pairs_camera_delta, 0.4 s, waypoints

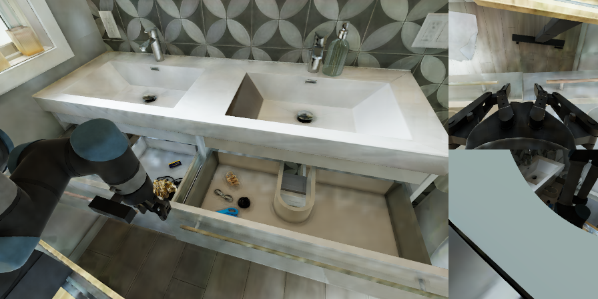R -190 167 587, 9 66 75, -94 -20 29, 56. Camera 445, -6 -71 -70

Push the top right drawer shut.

position x=+1 y=+5 z=+18 rotation rx=+0.0 ry=+0.2 rz=+0.6 grip=-1
